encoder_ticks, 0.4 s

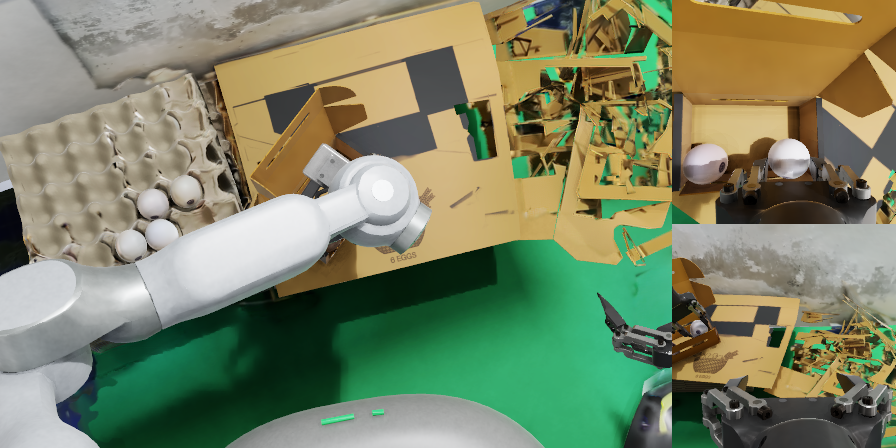R joints -111 78 72 136 15 -36 -41, 298 -336 381, 78 21 -60, 25 -97 -1, 97. L joints 3 -74 58 -83 -141 -32 -68, 499 -49 217, 34 -4 -94, 70 -66 28, 43. Camera 153 32 1382, 25 -3 -97, -12 -99 0
788,2934,2871,3595,2219,1642,1577,97,2079,1205,2707,1105,439,1687,1279,43

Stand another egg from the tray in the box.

788,2934,2871,3595,2219,1642,1577,97,2089,1194,2712,1125,448,1685,1289,37
